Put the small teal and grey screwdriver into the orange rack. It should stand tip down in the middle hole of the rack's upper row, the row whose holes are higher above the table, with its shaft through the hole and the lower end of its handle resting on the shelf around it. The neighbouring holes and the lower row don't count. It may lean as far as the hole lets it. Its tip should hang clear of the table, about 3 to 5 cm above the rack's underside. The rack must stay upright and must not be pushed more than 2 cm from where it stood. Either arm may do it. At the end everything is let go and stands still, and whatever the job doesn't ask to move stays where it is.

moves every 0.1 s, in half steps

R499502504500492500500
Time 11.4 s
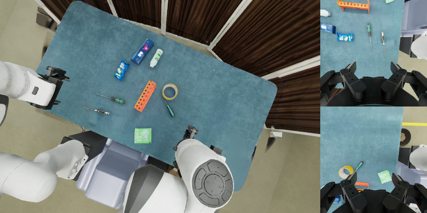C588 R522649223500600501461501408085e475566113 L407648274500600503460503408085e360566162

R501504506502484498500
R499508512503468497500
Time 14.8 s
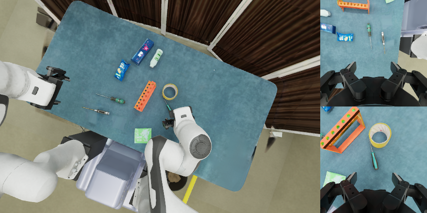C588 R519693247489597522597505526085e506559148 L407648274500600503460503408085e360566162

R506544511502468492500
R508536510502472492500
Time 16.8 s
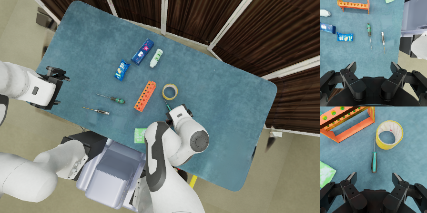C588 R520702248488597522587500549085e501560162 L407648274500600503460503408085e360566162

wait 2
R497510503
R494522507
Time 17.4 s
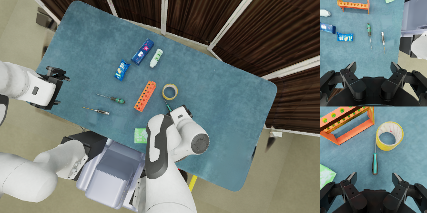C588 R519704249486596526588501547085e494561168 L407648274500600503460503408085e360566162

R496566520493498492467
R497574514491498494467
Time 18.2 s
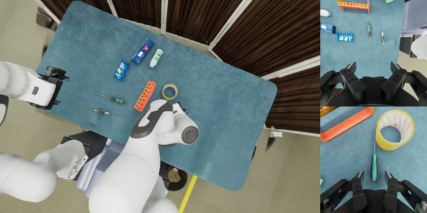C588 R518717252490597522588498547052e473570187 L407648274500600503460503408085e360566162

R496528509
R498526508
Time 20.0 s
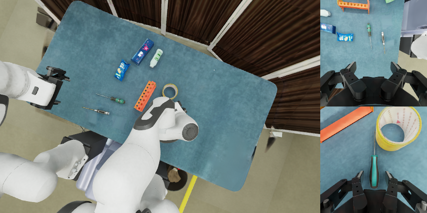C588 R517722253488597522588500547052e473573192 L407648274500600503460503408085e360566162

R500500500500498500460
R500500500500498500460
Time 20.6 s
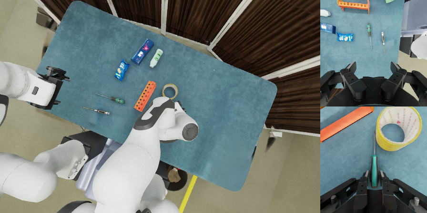C588 R517722253488597522588500547024e473573192 L407648274500600503460503408085e360566162

R500500500500500500476
R500500500500500500476
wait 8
R496476499
R492454500498498502490
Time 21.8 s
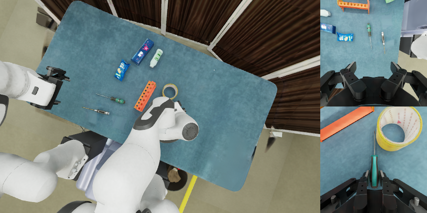C588 R518721253489597521587500549024e473573192 L407648274500600503460503408085e360566162

R483424504488506508490
R477422503490512510490
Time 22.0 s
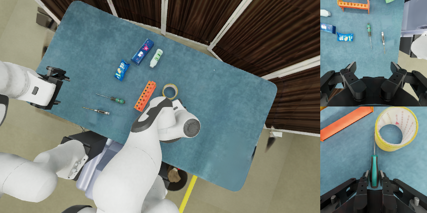C588 R519717254489598517587501549024e474571189 L407648274500600503460503408085e360566162

R462404504482518518490
R461426493486518517490
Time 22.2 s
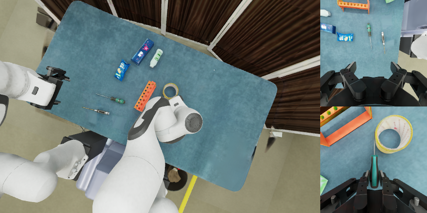C588 R518711256488598512588505547024e476568184 L407648274500600503460503408085e360566162

R459428493481526520490e560456421
R456430494477534522490e560464431
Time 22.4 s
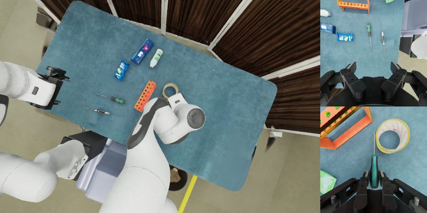C588 R517708256486599509590509544024e478566181 L407648274500600503460503408085e360566162

R453426500472540525490
R453420510470542524490
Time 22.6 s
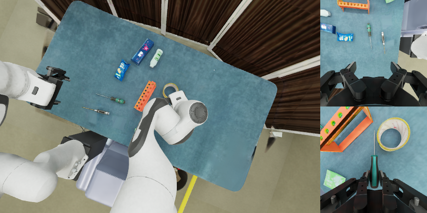C588 R514702255481598501593518532024e482564177 L407648274500600503460503408085e360566162

R453420516470544524490
R455422517468544524490
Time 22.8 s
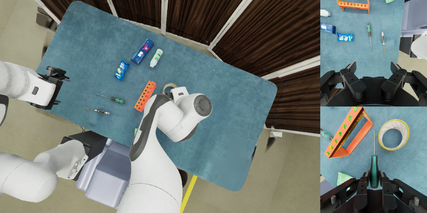C588 R512696256475597496594526521024e483563175 L407648274500600503460503408085e360566162

R457426517469544522490
R459430518467544519490
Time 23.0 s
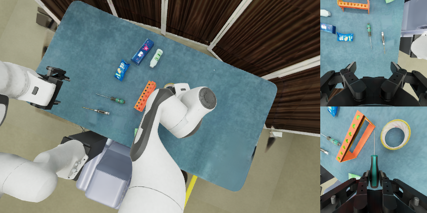C588 R509691257468594491594533509024e484563175 L407648274500600503460503408085e360566162

R463434518466544517490
R467436521464544517490e486512528
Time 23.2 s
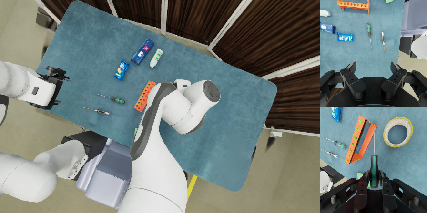C588 R506686258463592486593537497024e483563176 L407648274500600503460503408085e360566162

R468440524466544517490e482516535
R465444529465546519490
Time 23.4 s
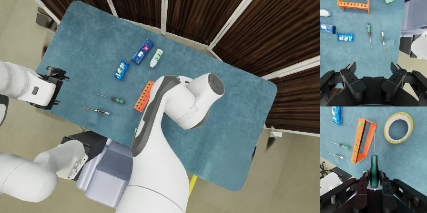C588 R504681259458589482590540484024e483564178 L407648274500600503460503408085e360566162

R461448530467546519490
R460450532467546519490
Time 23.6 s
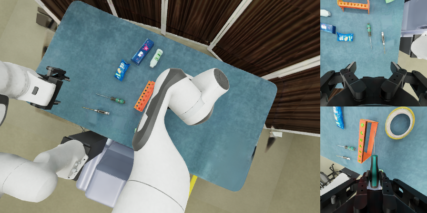C588 R503678259453586480587542474024e482565180 L407648274500600503460503408085e360566162

R460454534467544519490
R459454536467542521490
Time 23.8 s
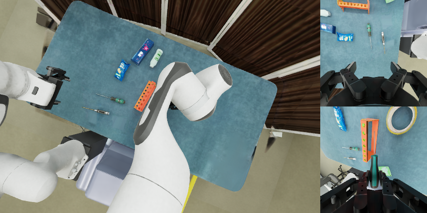C588 R500674261445580477580543458024e481566183 L407648274500600503460503408085e360566162

R459456538465542521490
R460458540465542521490
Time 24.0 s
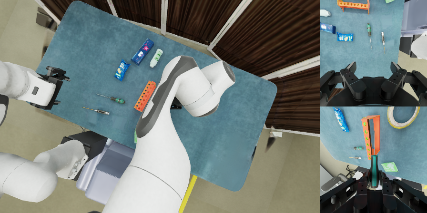C588 R498670262439575476573543447024e481568186 L407648274500600503460503408085e360566162

R460460540465542521490e503526544
R462462541467542521490e508524539
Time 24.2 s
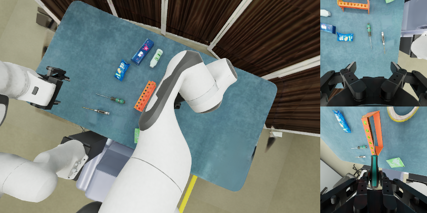C588 R495668264433570475566540436024e481570189 L407648274500600503460503408085e360566162

R463464539466542523490
R463464537466542523490
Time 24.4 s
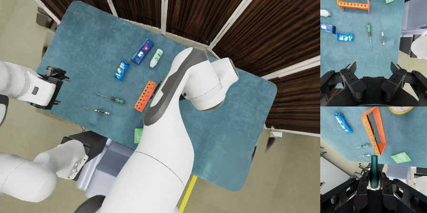C588 R493666265427564476557537427024e482571191 L407648274500600503460503408085e360566162

R463466537466542523490
R465470537466542523490
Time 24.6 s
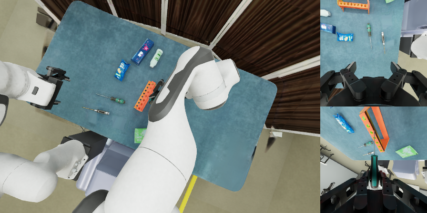C588 R492664267422558479547533418024e482572193 L407648274500600503460503408085e360566162

R465472537466540523490
R466474535466540525490
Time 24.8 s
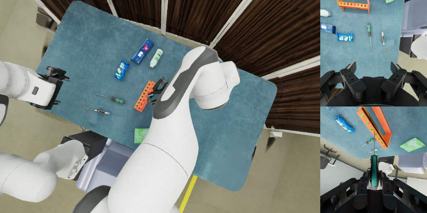C588 R490663268417552481537528412024e483573194 L407648274500600503460503408085e360566162

R468478534466540525490
R470482534466542525490
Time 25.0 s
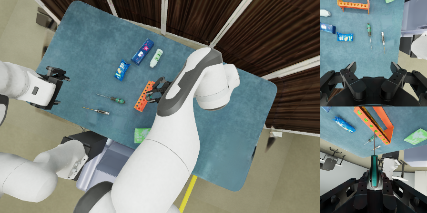C588 R488662270413547485528521406024e483574196 L407648274500600503460503408085e360566162

R471486530466542525490
R469490528466542525490e513498499
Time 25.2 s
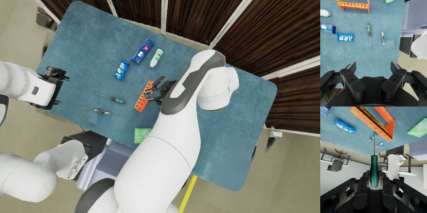C588 R487661271410541489518514403024e483575197 L407648274500600503460503408085e360566162

R470496524468540524490e513496497
R470500524470538524490
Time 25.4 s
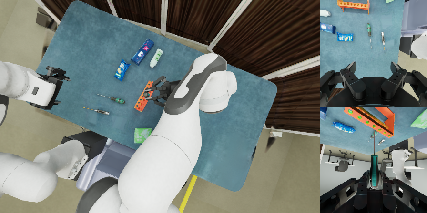C588 R485662272407536494509506401024e484575197 L407648274500600503460503408085e360566162

R475496521480530518490
R482500518489520512490
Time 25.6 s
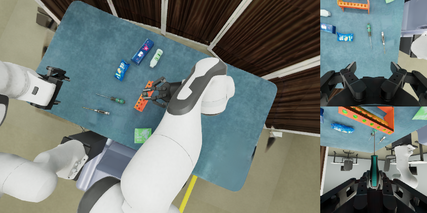C588 R484663273405533497504501400024e485575197 L407648274500600503460503408085e360566162

R484504519496514507490
R485506519499512506490
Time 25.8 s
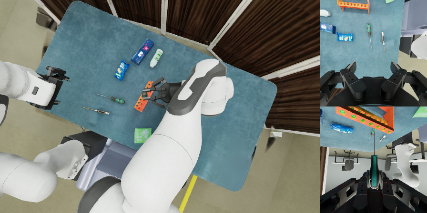C588 R484663273405532498502500400024e485575198 L407648274500600503460503408085e360566162

R487510520499510504490
R487514520499510504490
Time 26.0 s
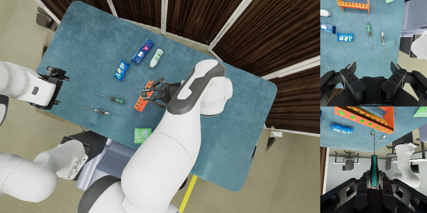C588 R483665273405531498502499400024e484576198 L407648274500600503460503408085e360566162

R489514520501510504490
R491508521502510502490
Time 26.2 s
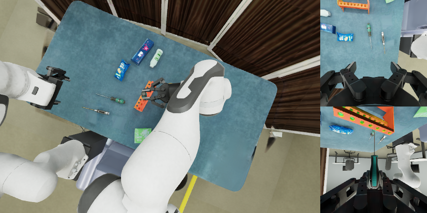C588 R483666273405531498502498400024e484577199 L407648274500600503460503408085e360566162

R491502521503508503490
R492498519503508503490
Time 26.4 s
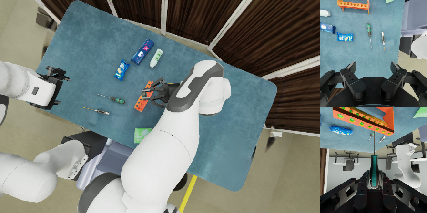C588 R483666273405531498501498400024e484577199 L407648274500600503460503408085e360566162

R494496519503508503490
R494494519503508503490
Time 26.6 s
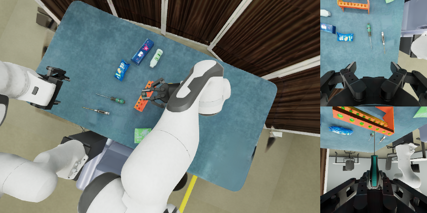C588 R483666273405531498501498400024e484577199 L407648274500600503460503408085e360566162

R494494519503508503490
R495496515503508503490
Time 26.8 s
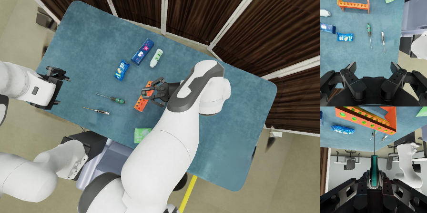C588 R483666274405530500500499400024e484577199 L407648274500600503460503408085e360566162

R494498509
R495500503
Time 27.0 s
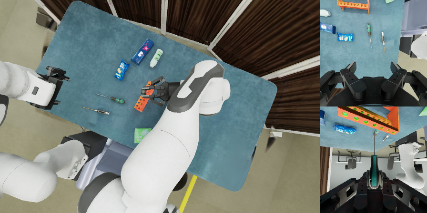C588 R482666275404529502498500400024e484577199 L407648274500600503460503408085e360566162

hold
R498496500
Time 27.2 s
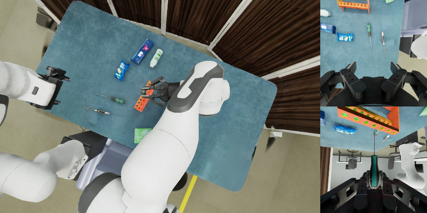C588 R482667275404529502498499400024e484577199 L407648274500600503460503408085e360566162

R498494500
R498494500
R498494500
R498494500
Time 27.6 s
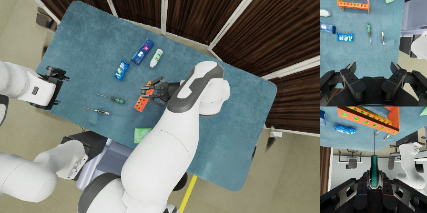C588 R482666275404529502497500400024e484577199 L407648274500600503460503408085e360566162

R498496500
hold
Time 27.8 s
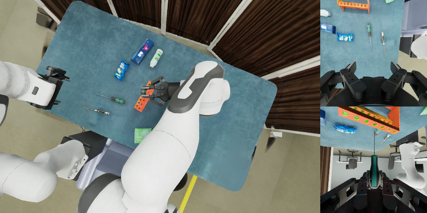C588 R482666276404529502497500400024e484577199 L407648274500600503460503408085e360566162

hold
hold
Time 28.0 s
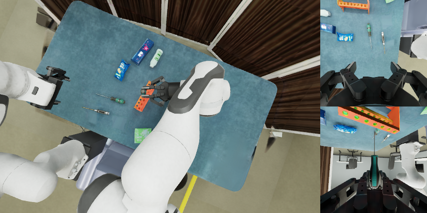C588 R482666275404529503497500400024e484576199 L407648274500600503460503408085e360566162

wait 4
R502506500
R502512500
R504518501498498500490
R504518501
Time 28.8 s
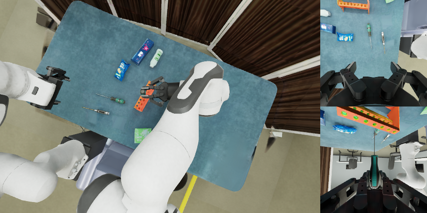C588 R482666275404529502497499400024e484576199 L407648274500600503460503408085e360566162

R506518501
R508518502
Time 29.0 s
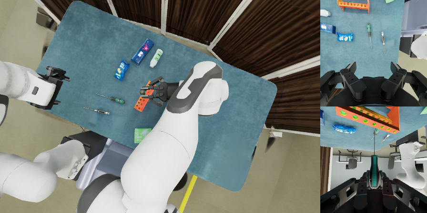C588 R481666275404529502498499400024e484577199 L407648274500600503460503408085e360566162

R510518502
R510516502
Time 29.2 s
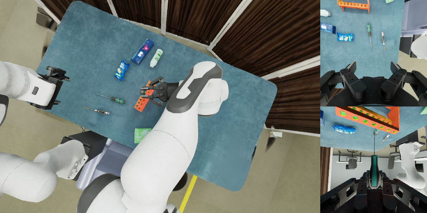C588 R481667275404529502497499400024e484577199 L407648274500600503460503408085e360566162

R510516502
R509516504
R509518504
R509516504
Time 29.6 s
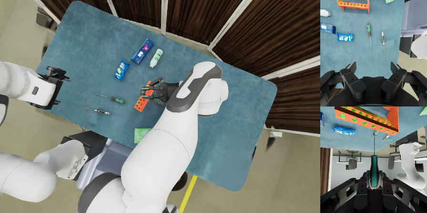C588 R482668275404529502497498400024e484577200 L407648274500600503460503408085e360566162

R507514504
R505508505
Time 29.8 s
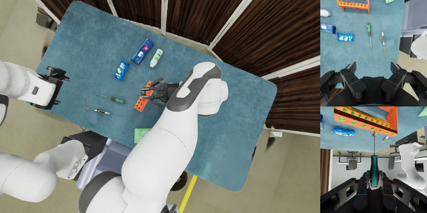C588 R482669275404529502497497400024e484578200 L407648274500600503460503408085e360566162

R505504507
R505504507
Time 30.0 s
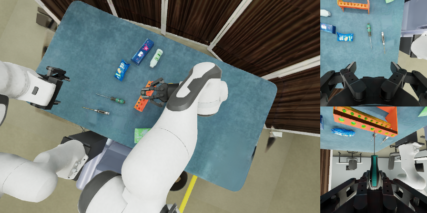C588 R482669275404529502497497400024e484578200 L407648274500600503460503408085e360566162

R505504507
R505504507
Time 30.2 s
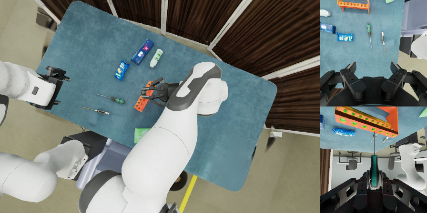C588 R482669275404530502497498400024e484578201 L407648274500600503460503408085e360566162

R503504505
R502504502
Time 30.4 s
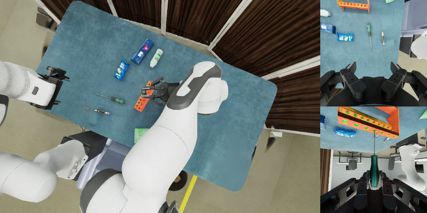C588 R483670276405530502497499400024e484579201 L407648274500600503460503408085e360566162

hold
R498500498
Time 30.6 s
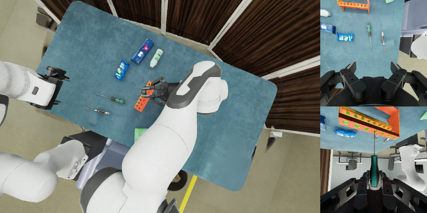C588 R483671276405530502498499400024e484579202 L407648274500600503460503408085e360566162

R499498496
R499498496
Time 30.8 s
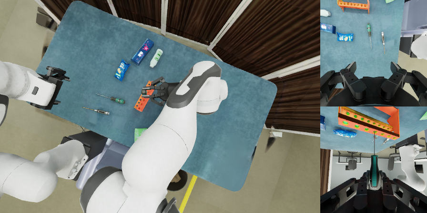C588 R483671276405530502498499400024e484579202 L407648274500600503460503408085e360566162

hold
R498500498
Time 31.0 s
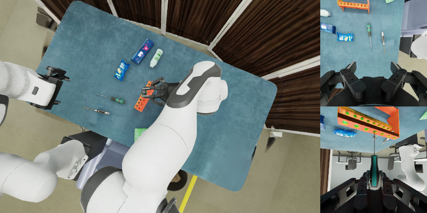C588 R482671276404530501498499400024e484579202 L407648274500600503460503408085e360566162

hold
R498502498
hold
R500502498
R500506500
